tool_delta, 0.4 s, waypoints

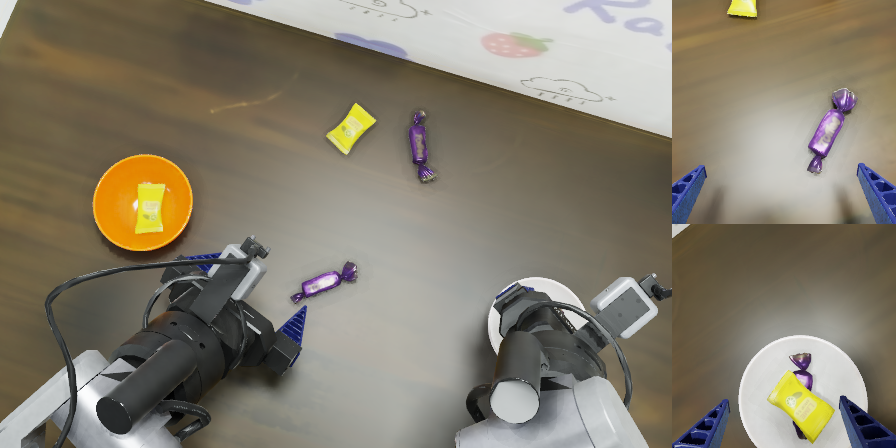R 230 883 105, 30 83 47, 65 19 -74, 72. L -80 939 152, 44 70 57, 80 -1 -61, 102. Camera 1009, 0 97 23, 100 0 0

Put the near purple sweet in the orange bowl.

R500500500500500500501 L501505504497496504485
